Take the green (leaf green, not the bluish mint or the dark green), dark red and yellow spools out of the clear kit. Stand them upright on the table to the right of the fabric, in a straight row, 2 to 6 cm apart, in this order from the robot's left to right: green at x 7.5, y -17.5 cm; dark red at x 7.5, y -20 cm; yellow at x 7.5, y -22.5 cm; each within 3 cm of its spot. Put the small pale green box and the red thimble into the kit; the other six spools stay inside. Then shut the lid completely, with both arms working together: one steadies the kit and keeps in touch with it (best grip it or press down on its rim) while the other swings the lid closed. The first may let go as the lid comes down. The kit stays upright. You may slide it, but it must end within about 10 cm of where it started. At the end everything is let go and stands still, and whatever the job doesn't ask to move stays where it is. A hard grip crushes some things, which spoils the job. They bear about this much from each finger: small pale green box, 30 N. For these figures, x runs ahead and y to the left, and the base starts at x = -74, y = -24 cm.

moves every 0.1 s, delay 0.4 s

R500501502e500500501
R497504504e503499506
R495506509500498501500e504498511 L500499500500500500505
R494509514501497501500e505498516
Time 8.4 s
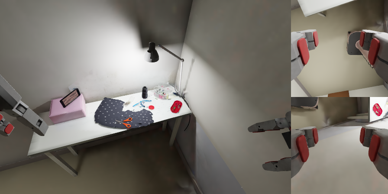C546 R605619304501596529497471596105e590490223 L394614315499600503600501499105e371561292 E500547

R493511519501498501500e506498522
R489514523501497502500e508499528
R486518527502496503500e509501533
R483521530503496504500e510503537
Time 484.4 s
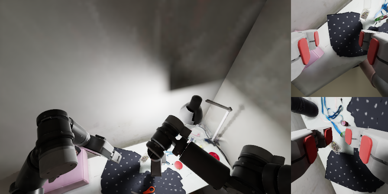C546 R517702320509596525494526404033e562601268 L456668315507598521593501463105e421613269 E500547

hold
hold
hold
hold
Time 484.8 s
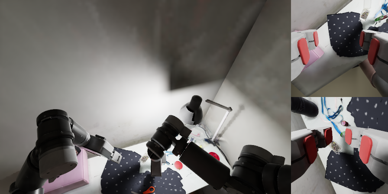C546 R517702320509596525494526404033e562601268 L456668315507598521593501463105e421613269 E500547

hold
hold
hold
hold
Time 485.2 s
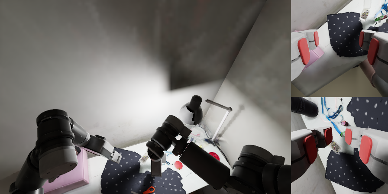C546 R517702320509596525494526404033e562601268 L456668315507598521593501463104e421613269 E500547

hold
hold
hold
hold
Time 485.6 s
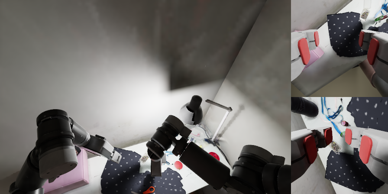C546 R517702320509596525494526404033e562601268 L456668315507598521593501463105e421613269 E500547

hold
hold
hold
hold
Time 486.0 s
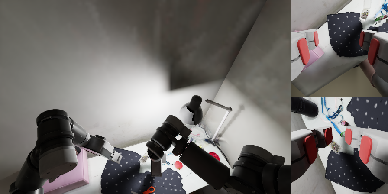C546 R517702320509596525494526404033e562601268 L456668315507598521593501463105e421613269 E500547

hold
hold
hold
hold
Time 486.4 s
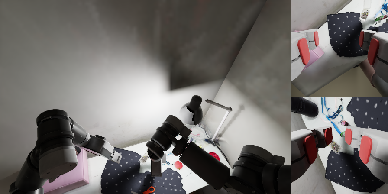C546 R517702320509596525494526404033e562601268 L456668315507598521593501463104e421613269 E500547

hold
hold
hold
hold
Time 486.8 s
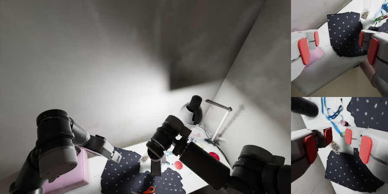C546 R517702320509596525494526404033e562601268 L456668315507598521593501463105e421613269 E500547

hold
hold
hold
hold
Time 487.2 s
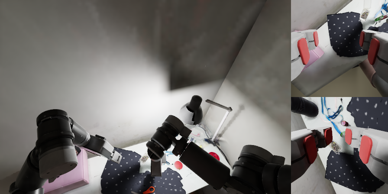C546 R517702320509596525494526404033e562601268 L456668315507598521593501463105e421613269 E500547

hold
hold
hold
hold
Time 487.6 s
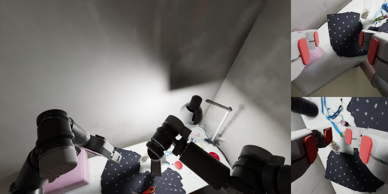C546 R517702320509596525494526404033e562601268 L456668315507598521593501463104e421613269 E500547

hold
hold
hold
hold
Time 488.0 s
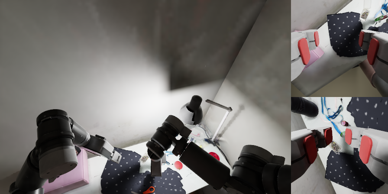C546 R517702320509596525494526404033e562601268 L456668315507598521593501463105e421613269 E500547

hold
Re500500500
R499500501500498500500e500501499
R497500502500495500500e501503497
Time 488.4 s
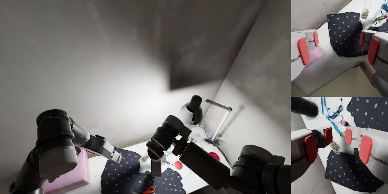C546 R517702320509596525494526404033e562601268 L456668315507598521593501463105e421613269 E500547

R497500502500493500500e501505496
R497499503500491500500e502506495
R497499504500489500500e502507494
R498499505500488500500e503508493
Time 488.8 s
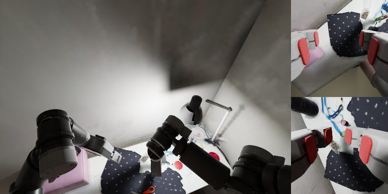C546 R517702320508596525497526403033e562602268 L456668315507598521593501463104e421613269 E500547

R500500506501487499500e502508492
R503500508501486498500e502509491
R506499509501486498500e502509490
R509499510502486497500e504510489
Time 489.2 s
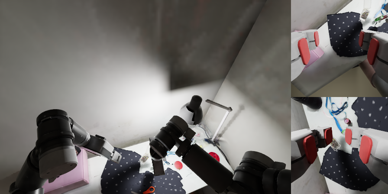C546 R515702321504596526511525404033e563604265 L456668315507598521593501463105e421613269 E500547

R514500511502486496500e504510488
R518500511502485495500e504510487
R522501510502486494500e504510487
R525501510502487493500e504509487
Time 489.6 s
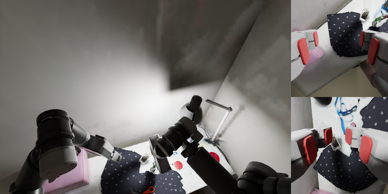C546 R517701325501596529533527409033e565608261 L456668315507598521593501463105e421613269 E500547

R529501510502487492500e505509486
R532500509502487491500e506509486
R535501507502487491500e506509485
R536501506501488491500e506509485
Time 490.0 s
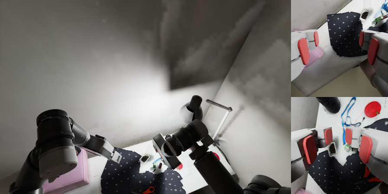C546 R525701330502595532555526420033e567612256 L456668315507598521593501463104e421613269 E500547

R537501504501490490500e504506487
R536500503501491491500e504506487
R534500501500492491500e504505489
R532500500499493491500e503504491
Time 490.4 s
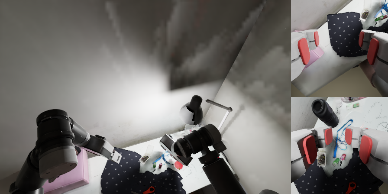C546 R539701334508593536573520434033e569616250 L456668315507598521593501463105e421613269 E500547

R527499499499493493500e502503492
R522499499500495494500e503503492
R517499499500497495500e502502495
R510500499499498497500e500501498
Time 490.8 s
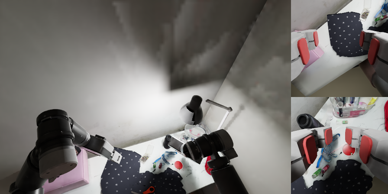C546 R554701335515591538583509445033e570618245 L456668315507598521593501463105e421613269 E500547

R504500500e500500499
hold
hold
hold
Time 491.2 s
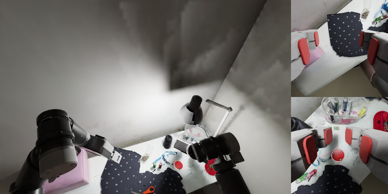C546 R562701335520590539587502451033e571619243 L456668315507598521593501463104e421613269 E500547

hold
hold
hold
hold
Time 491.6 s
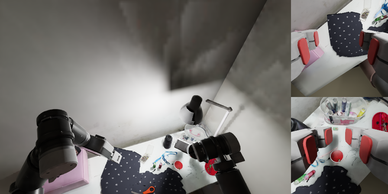C546 R563701335520590539587502451033e571619243 L456668315507598521593501463105e421613269 E500547

hold
hold
hold
hold
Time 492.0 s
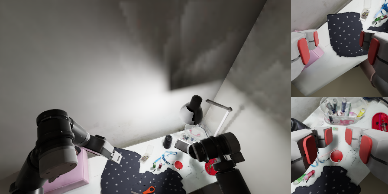C546 R563701335520590539587501451033e571619243 L456668315507598521593501463105e421613269 E500547

hold
hold
hold
hold
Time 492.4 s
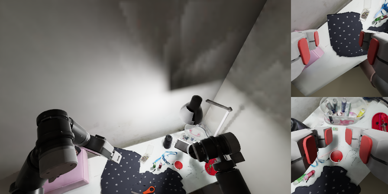C546 R563701335520590539587501451033e571619243 L456668315507598521593501463104e421613269 E500547

hold
hold
hold
hold
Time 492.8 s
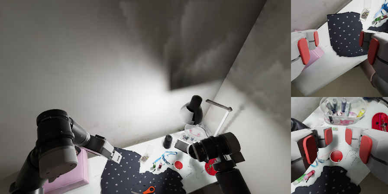C546 R563701335520590539587501451033e571619243 L456668315507598521593501463105e421613269 E500547

hold
hold
hold
hold
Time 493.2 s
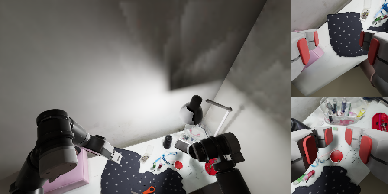C546 R563701335520590539587501451033e571619243 L456668315507598521593501463105e421613269 E500547

hold
hold
hold
hold
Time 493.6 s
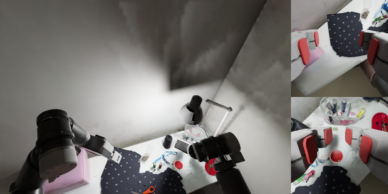C546 R563701335520590539587501451033e571619243 L456668315507598521593501463104e421613269 E500547

hold
hold
hold
hold
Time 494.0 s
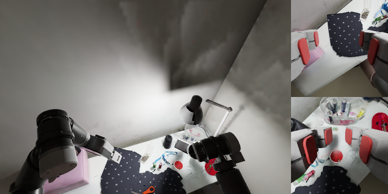C546 R563701335520590539587501451033e571619243 L456668315507598521593501463105e421613269 E500547

hold
hold
hold
hold
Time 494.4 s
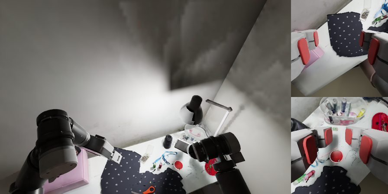C546 R563701335520590539587501451033e571619243 L456668315507598521593501463105e421613269 E500547

hold
hold
hold
hold
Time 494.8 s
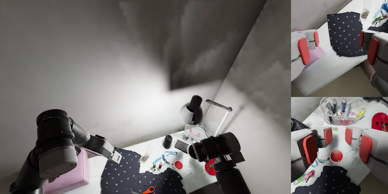C546 R563701335520590539587501451033e571619243 L456668315507598521593501463104e421613269 E500547

hold
hold
hold
hold
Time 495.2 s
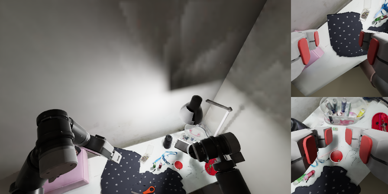C546 R563701335520590539587501451033e571619243 L456668315507598521593501463105e421613269 E500547

hold
hold
hold
hold
